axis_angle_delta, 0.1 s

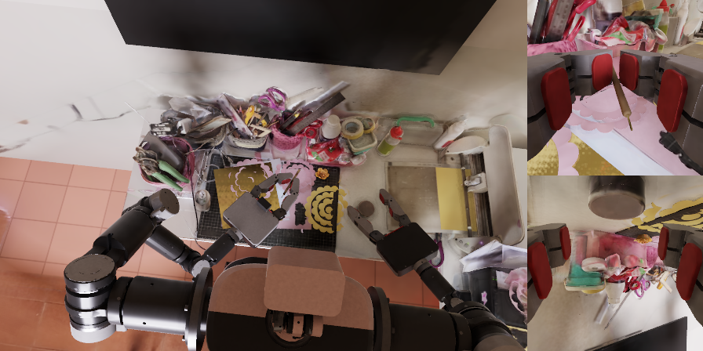R 386 -260 50, 76 48 -43, -54 84 -1, 106. L 433 -14 82, 78 -60 -15, -61 -79 -3, 12. Camera 6 58 1296, 33 2 -94, 11 -99 1

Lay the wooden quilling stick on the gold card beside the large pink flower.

right position: 0.0 0.0 0.0; gripper: 10.6
left position: -6.5 4.9 -1.0; rotation: 0.06 0.05 -1.00 11.5; gripper: 1.1
